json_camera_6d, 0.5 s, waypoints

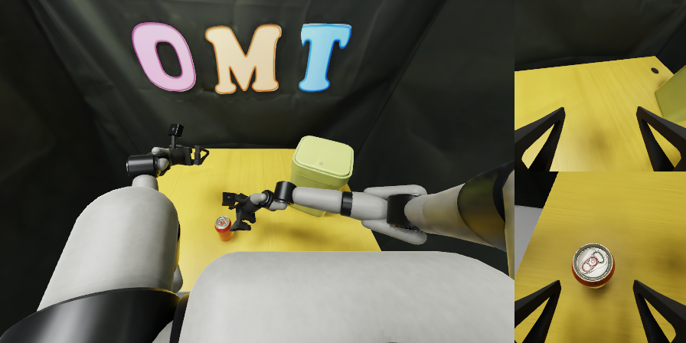R -97 178 617, -70 56 43, -14 -71 69, 88. L -238 -78 654, 43 -25 87, 90 12 -42, 88. Base. Camera 692, 1 -70 -72
{"right": {"position": [-0.097, 0.178, 0.617], "rotation": [-0.695, -0.422, -0.582, -0.145, -0.711, 0.688], "gripper": 0.088}, "left": {"position": [-0.238, -0.078, 0.654], "rotation": [-0.004, -0.961, -0.278, 0.902, 0.116, -0.415], "gripper": 0.088}, "base": [0.000, 0.000, 0.000]}

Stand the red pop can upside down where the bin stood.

{"right": {"position": [-0.129, 0.207, 0.638], "rotation": [-0.697, -0.427, -0.576, -0.143, -0.704, 0.696], "gripper": 0.090}, "left": {"position": [-0.238, -0.079, 0.654], "rotation": [-0.003, -0.961, -0.278, 0.903, 0.117, -0.414], "gripper": 0.089}, "base": [0.000, 0.000, 0.000]}
